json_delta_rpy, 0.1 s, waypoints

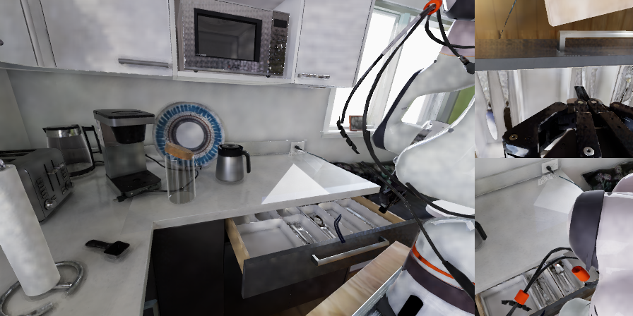R 221 -285 36, 16 16 -97, 17 97 18, 0. Camera -39 530 437, 82 -48 -32, -49 -87 4

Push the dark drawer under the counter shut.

{"arm": {"position": {"x": -47.9, "y": -36.1, "z": -12.6}, "rotation": {"roll": 1.0, "pitch": -0.4, "yaw": 0.2}}}
